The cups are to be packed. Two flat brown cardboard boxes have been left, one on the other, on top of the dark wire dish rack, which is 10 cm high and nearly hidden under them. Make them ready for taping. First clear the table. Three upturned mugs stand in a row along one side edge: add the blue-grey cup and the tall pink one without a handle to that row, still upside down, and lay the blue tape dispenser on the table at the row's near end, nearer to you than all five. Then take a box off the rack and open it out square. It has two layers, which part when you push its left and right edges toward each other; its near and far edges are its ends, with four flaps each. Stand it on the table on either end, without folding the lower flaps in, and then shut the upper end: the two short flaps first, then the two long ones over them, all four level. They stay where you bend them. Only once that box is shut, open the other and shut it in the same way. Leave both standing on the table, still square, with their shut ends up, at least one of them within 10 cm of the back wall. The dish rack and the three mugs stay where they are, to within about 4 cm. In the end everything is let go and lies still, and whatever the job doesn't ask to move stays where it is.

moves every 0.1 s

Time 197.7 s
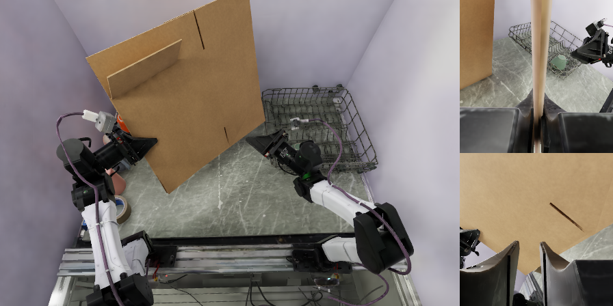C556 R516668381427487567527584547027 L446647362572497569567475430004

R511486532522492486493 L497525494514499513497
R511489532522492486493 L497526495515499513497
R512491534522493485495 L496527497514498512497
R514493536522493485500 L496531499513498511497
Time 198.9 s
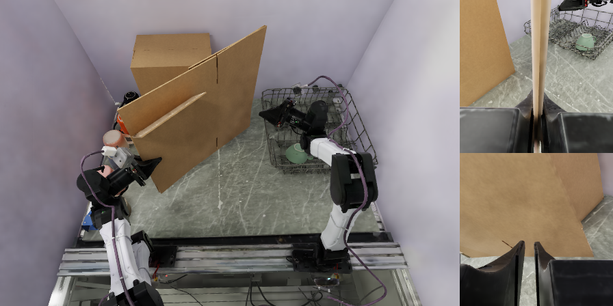C556 R529676417415493552543545578014 L445668359572494569569508428004

R516507540516495487494 L498534502497498499497
R514506541517495487494 L498530501497498499497
R512506538516495488500 L498526501497498499497
R506509538516494488500 L498526501498498499497
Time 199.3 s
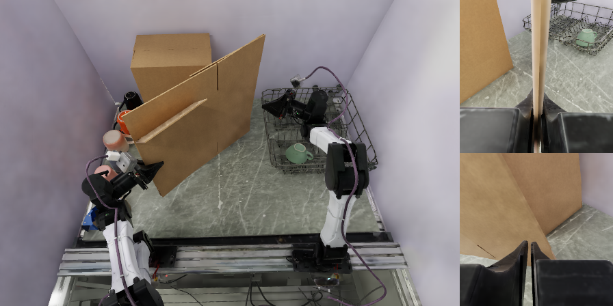C556 R532680430412496548544530584007 L445674359572495569569507428004

R502509536516494488500 L497525501497498499497
R499507532515495489500 L497524501497498499497
R494507524513495491493 L498519501497498499497
R490505516512495492493 L499516501497499499497
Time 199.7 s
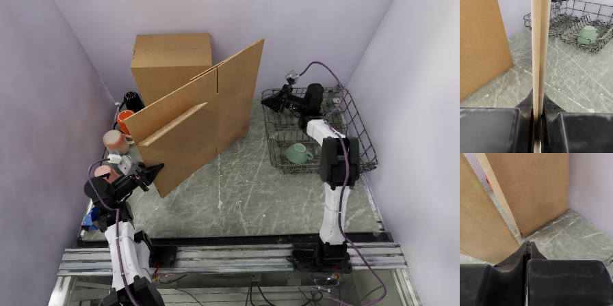C556 R532685439410499544543516589001 L445677359572494570570507429004

R489502513511496493500 L499515500497499499497
R486500509509496494500 L499514500497499499497
R485498507508496495500 L499514500497499499497
R486498506507496496500 L499515500496499498497
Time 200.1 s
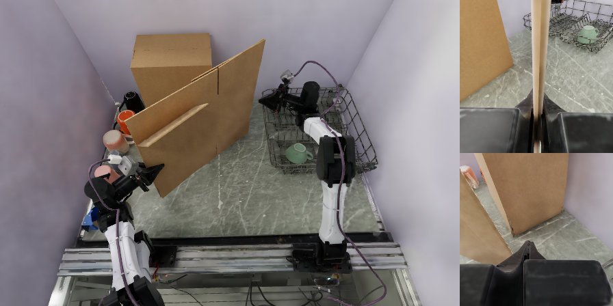C556 R529687442409500542542508591000 L445678359572494569570507429004

R488498507506496497500 L499513501497498498497
R489499507506497497500 L499508501
R489498507506497497500 L498503501
R490497504505497498500 L498500502
